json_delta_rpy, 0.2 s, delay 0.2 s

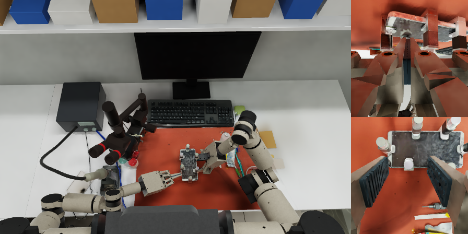R 316 -151 119, -2 34 -94, 100 4 0, 42. L 286 -54 63, 33 -81 -49, 92 38 0, 0. Camera 7 -23 1190, 45 -2 -89, -3 -100 1

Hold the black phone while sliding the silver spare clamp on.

{"right": {"position": {"x": -0.1, "y": -0.9, "z": 2.3}, "grip": 0.57}, "left": {"position": {"x": -0.2, "y": 0.7, "z": 0.5}}}
